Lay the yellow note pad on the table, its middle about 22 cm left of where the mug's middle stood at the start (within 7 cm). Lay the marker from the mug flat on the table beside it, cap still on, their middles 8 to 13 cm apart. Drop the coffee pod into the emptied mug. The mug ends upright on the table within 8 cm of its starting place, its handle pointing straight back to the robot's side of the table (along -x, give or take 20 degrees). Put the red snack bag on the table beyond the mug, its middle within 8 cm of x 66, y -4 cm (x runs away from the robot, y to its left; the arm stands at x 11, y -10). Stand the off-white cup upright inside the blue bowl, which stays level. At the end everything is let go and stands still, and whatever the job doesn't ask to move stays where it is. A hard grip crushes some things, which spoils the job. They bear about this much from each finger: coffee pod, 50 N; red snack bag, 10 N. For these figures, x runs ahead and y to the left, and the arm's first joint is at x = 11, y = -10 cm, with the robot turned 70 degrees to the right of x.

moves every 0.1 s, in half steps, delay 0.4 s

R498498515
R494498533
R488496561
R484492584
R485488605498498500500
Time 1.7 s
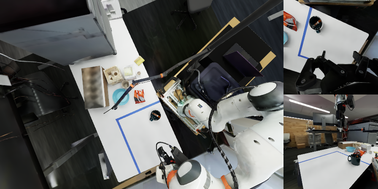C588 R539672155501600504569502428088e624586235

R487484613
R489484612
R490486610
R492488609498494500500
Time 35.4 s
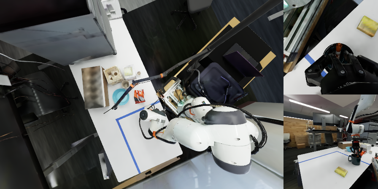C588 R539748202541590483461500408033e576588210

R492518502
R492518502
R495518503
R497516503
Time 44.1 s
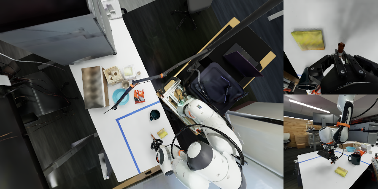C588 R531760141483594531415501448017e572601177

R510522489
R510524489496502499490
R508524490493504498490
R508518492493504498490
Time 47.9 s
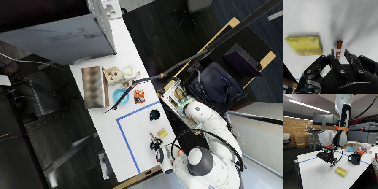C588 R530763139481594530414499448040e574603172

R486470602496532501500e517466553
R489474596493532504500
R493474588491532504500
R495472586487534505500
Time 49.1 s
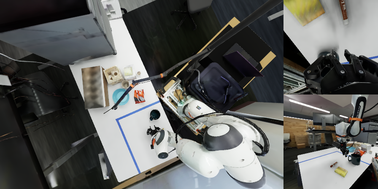C588 R525748177492596526401494489040e581588198

R494466584476548502500
R494468576480542501500
R494472559482534502500
R494476549486528501500
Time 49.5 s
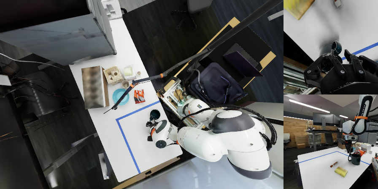C588 R525744192495598518401493513040e585585209

R494478541488524501500
R491482537490520500500
R490484535492518500500
R491486531494514500500
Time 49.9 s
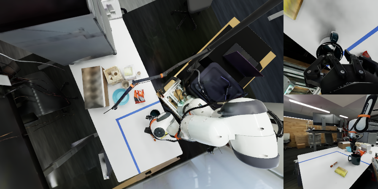C588 R525740203498600508406496535040e590584219

R492486527498512499500
R492488527498512499500
R493488529498512499500
R493486531498512499500
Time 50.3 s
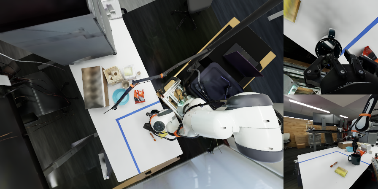C588 R525739207499600503410498544040e594583223

R495488528500510498500
R495488522500506498500
R494490518
R494492516
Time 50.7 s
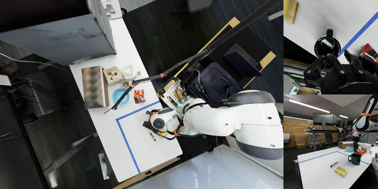C588 R525738209499600501413499549040e595583225

R494492516
R494492516
R493492512
R490492511
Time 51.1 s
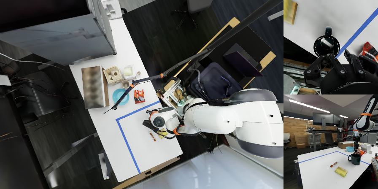C588 R525737210499600499414499551040e596583226

R491494506
R493498504
hold
hold
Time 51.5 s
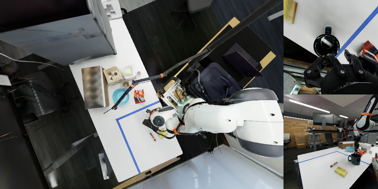C588 R525737211500600499414500552040e597583227

hold
hold
hold
hold
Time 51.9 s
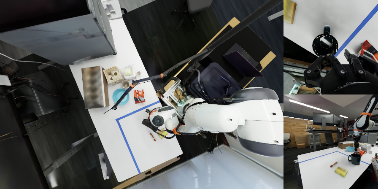C588 R524736212500600500414500552040e597583227

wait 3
R500514498
R497526495
R496540493
R492552492
R491558496
R491560504
R488544511
R487538514507500504500
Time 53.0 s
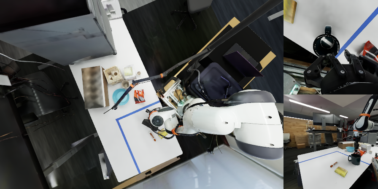C588 R525739211501600499414501551040e593584224

R486534512505500505500
R487524507
R488522511
R487520516
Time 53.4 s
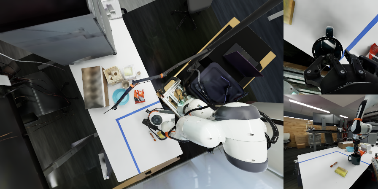C588 R525746210502600498414503552040e584585213

R487512516503502503487
R487508516503502503487
R489502513503502505489
R490500511
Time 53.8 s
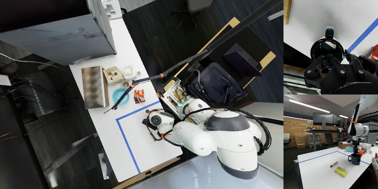C588 R525750209502600499414502551040e579588207

R492500510
R492498510
R494500510
R498500509
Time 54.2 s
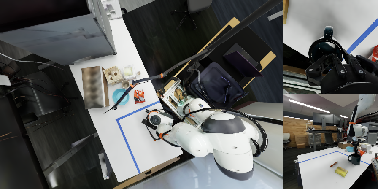C588 R525752210502600499414502551027e577589205

R501500504
hold
R504500499500500500473
R504500499500500500473
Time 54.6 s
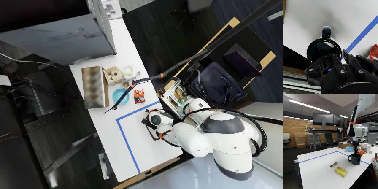C588 R523751211500600500414500552027e576589205

R504500499500500500476
R502500500500500500486
R502500500500500500487
R502500500500500500487
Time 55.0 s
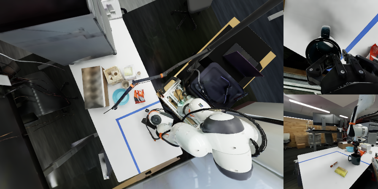C588 R523752211500600500414500552020e576589205

R502500500500500500487
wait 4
R502492500
R502484500
R502478500
R503474495
R504478491
